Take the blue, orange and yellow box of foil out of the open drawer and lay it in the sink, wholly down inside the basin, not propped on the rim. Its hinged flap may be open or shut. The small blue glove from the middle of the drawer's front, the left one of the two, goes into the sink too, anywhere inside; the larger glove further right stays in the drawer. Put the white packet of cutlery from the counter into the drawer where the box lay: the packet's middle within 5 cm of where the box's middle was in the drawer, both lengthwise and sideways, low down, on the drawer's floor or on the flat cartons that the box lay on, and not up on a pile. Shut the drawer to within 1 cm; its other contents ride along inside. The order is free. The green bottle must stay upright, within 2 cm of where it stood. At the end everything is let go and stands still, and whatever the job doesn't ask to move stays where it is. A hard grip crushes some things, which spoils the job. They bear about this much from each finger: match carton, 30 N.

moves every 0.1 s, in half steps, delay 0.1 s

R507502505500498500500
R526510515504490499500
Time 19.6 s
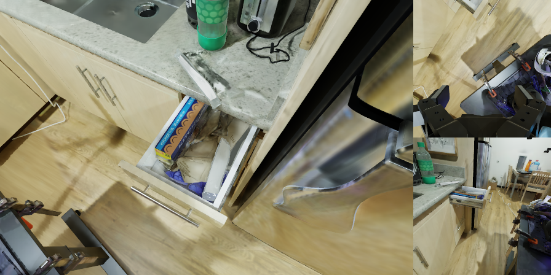C563 R408551285498600501515502401085

R556520528505480497500
R583534541509470496500
R608548549511462493500
R625560556515454493500
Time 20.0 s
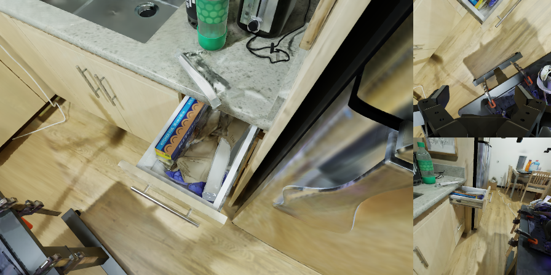C563 R421555291500600506531506405085

R638570557514450491500
R644580556514446489500
R644588549513446485500
R641594544513444483500
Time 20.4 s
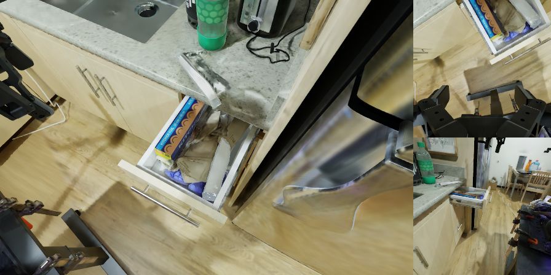C563 R447568302505599516560510421085

R631594536512446481500
R617592529510450481500
R601586520509456484500
R581576512505464487500
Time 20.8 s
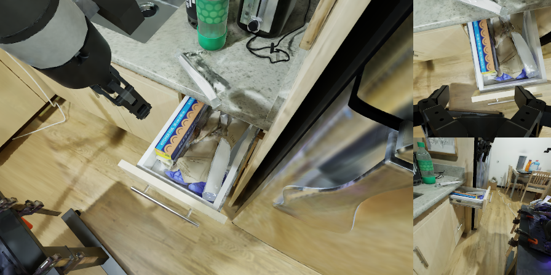C563 R472585308511596526584505446085

R559560507504472489500
R536538504503482493500
R513522501502492498500
R502510500
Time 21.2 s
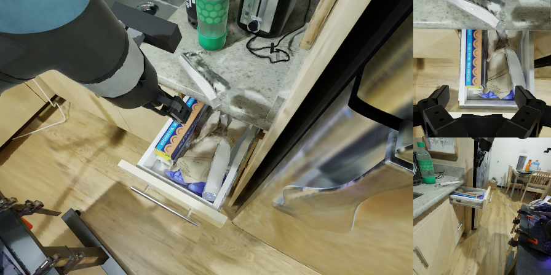C563 R478591309512595529589502455085

R498506498
R498504498
R498504498
R498504498
R498504498
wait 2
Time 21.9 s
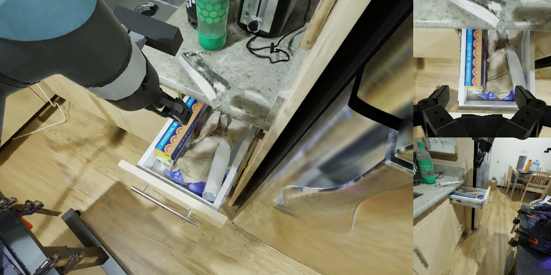C563 R478591309512595529589502455085

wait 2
R509518512
R531570548
R552640593505500503500
R556700629507500505500
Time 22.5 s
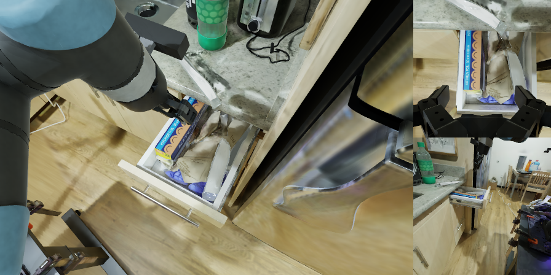C563 R482602316512595529589503455085

R539724635507502505500
R517710621505502503500
R502650582
R497572540
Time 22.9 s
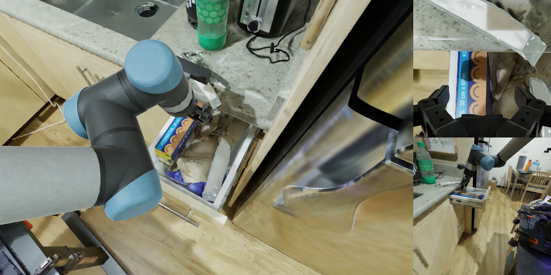C563 R487639336510594533589506455085

R499518513
R501498504
R501498504
hold
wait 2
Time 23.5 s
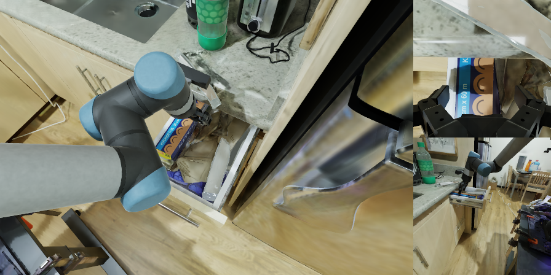C563 R487641338510594533589507455085

hold
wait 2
R499506506502500502495
R499512515502500502495
R501516520500500500491
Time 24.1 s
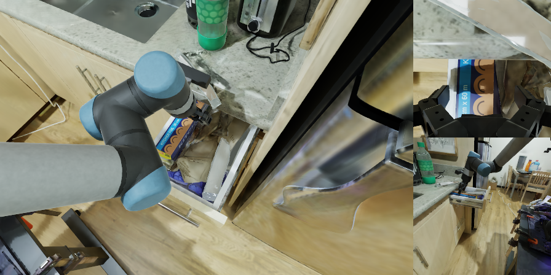C563 R487642339509594534589507455080

R501516520
R501512512
R500510510
R502510508
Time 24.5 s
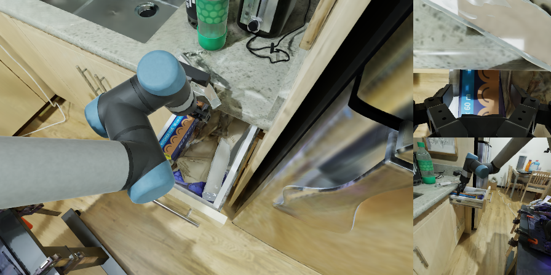C563 R487644342510594533589507455076

R505510505
R508508498
R511504495
R511504493
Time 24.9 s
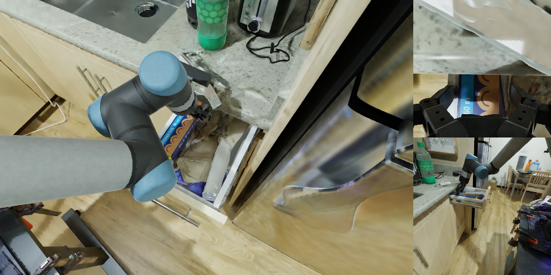C563 R488645342510594533589507455076

R513506493
R510508491
R508508492
R508506490
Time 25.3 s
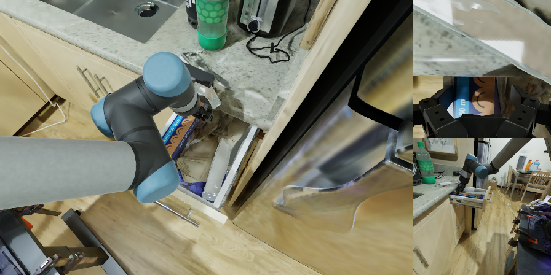C563 R489645342510594533589507455076

R510506490
R510506490
R510508490
R510508490
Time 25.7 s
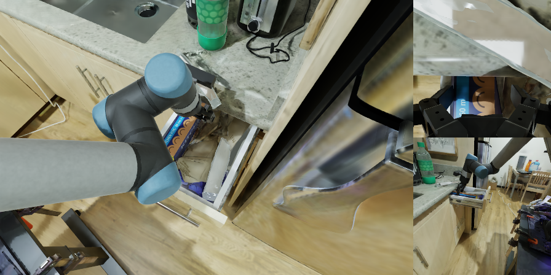C563 R490645342510594533589507455076

R510508490
R508508490
R506508492
R507508494500500498500
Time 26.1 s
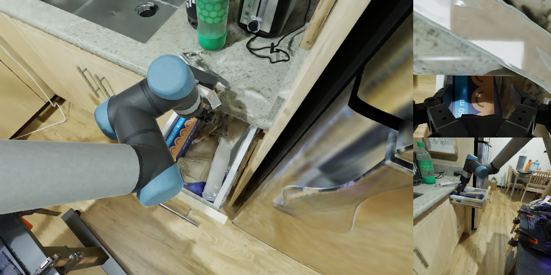C563 R491646341510594533589507455076

R505506497
R505506497499502496500
R503506495
R503506495497502497500
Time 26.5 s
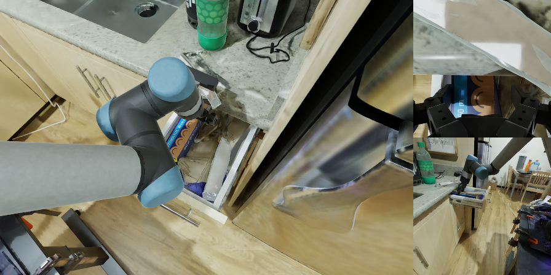C563 R492646340512594533589505454076

R502506498
R502508498497502497500
R502508498
R502506498
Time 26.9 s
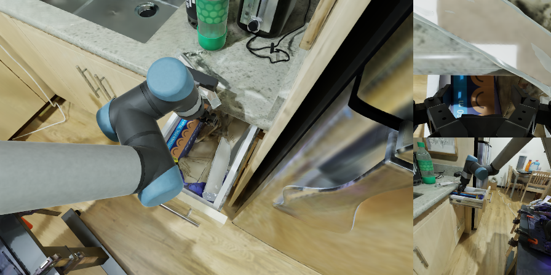C563 R493647340514594531588503453076

R500506498
hold
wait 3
R498500500500500498492
R494498501500500498492
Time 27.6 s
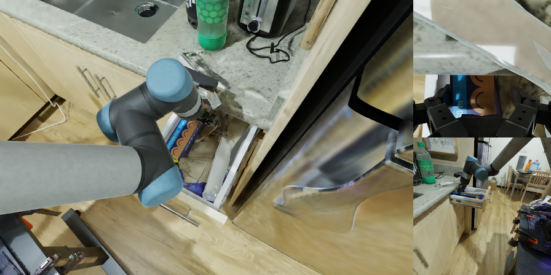C563 R493648340514594531588503453075

R492496502500500500488
R490494502500502500495
R491492504500500500489
R491490504500500500494
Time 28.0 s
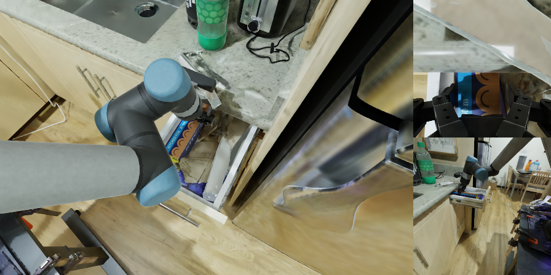C563 R491648340514594531588502453062

R491490506500500500488
R491490506500500500494
R493492506500500500486
R495492503500498500491
